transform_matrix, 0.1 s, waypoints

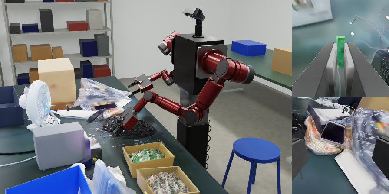R 286 -440 136, 92 -2 -39, 10 -95 29, 78. L 547 112 87, 65 -11 -76, -17 -99 1, 7. Camera 945 1676 884, -32 -88 -34, -94 34 0
right matrix: 0.372 0.100 0.923 0.286 0.303 -0.953 -0.018 -0.440 0.877 0.286 -0.385 0.136; gripper: 0.078
left matrix: 0.746 -0.166 0.645 0.547 -0.122 -0.986 -0.113 0.112 0.655 0.006 -0.756 0.087; gripper: 0.007

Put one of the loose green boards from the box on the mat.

left matrix: 0.708 -0.173 0.685 0.548 -0.122 -0.985 -0.123 0.101 0.696 0.004 -0.718 0.031; gripper: 0.002
